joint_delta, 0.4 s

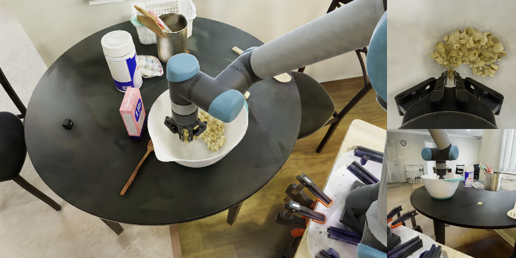R joints -184 -64 112 -137 -90 60, 557 92 53, -1 0 -100, -90 -43 1, 16. Camera 273 446 732, 34 -47 -82, -81 -58 0

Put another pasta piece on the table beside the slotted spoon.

R500466487543500500499
